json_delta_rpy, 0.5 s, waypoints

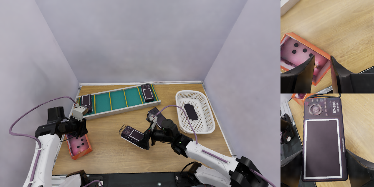R 194 -21 152, 30 89 -34, 77 -44 -46, 76. L 253 304 173, 51 -33 -79, -45 -89 8, 29. Camera -66 -8 887, 62 -3 -78, -5 -100 -1

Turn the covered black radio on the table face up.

{"right": {"position": {"x": -23.1, "y": -9.3, "z": -81.0}, "rotation": {"roll": -17.8, "pitch": -20.0, "yaw": 43.4}, "grip": 0.70}, "left": {"position": {"x": -41.1, "y": 78.8, "z": -44.7}, "rotation": {"roll": 16.2, "pitch": 22.9, "yaw": -28.8}, "grip": 0.32}}
